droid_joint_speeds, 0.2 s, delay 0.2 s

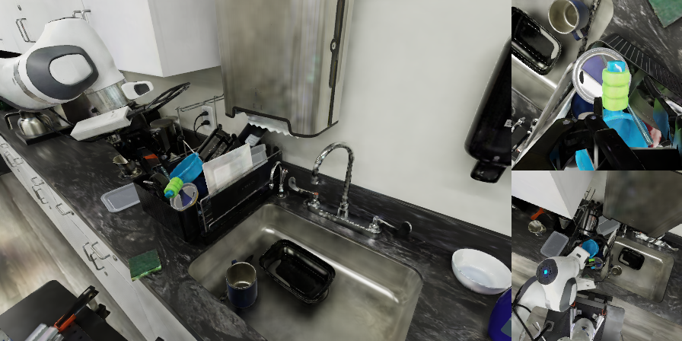R joints -33 -29 47 -148 9 135 -19, 442 68 417, 18 -22 -96, -37 89 -28, 53. Camera 75 -471 742, 73 46 -51, 52 -85 -4

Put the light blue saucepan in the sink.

[-0.26, 0.24, 0.22, -0.07, -0.17, 0.33, 0.10, 0.39]
